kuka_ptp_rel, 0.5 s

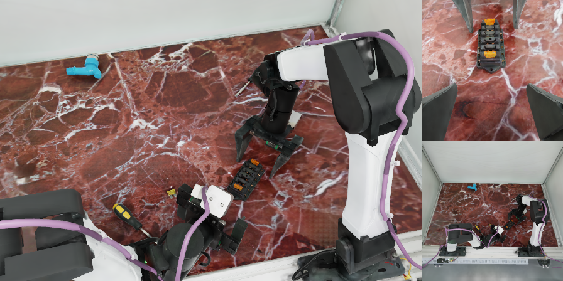R joints 10 117 74 -63 -17 52, 258 -184 31, -31 24 -92, 69 72 -5, 80. L joints -81 110 29 65 -35 -7, 157 -81 56, 69 -69 -22, -71 -70 -2, 89. Camera -118 -3 724, 55 -11 -83, -19 -98 0

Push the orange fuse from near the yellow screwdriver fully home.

R: PTP_REL {A1 -1.32, A2 0.89, A3 15.06, A4 -11.87, A5 4.93, A6 -5.46}
R: GRIP(79.3)
L: PTP_REL {A1 -0.60, A2 0.60, A3 -0.61, A4 -0.07, A5 -0.46, A6 -0.10}
L: GRIP(89.0)
